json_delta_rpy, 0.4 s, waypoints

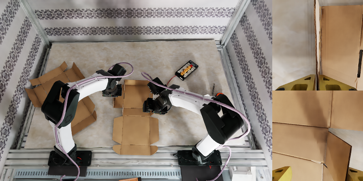R 227 -84 48, 7 33 -94, -1 -94 -33, 49. L 334 116 47, 27 3 -96, -2 -100 -4, 1. Camera -179 -23 966, 50 1 -87, 0 -100 -2

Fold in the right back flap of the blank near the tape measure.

{"right": {"position": {"x": 3.4, "y": -2.6, "z": -5.9}, "rotation": {"roll": -17.0, "pitch": -1.5, "yaw": -1.2}, "grip": 0.38}, "left": {"position": {"x": -2.1, "y": 6.5, "z": -2.8}, "rotation": {"roll": 1.3, "pitch": 0.7, "yaw": 0.6}, "grip": 0.00}}
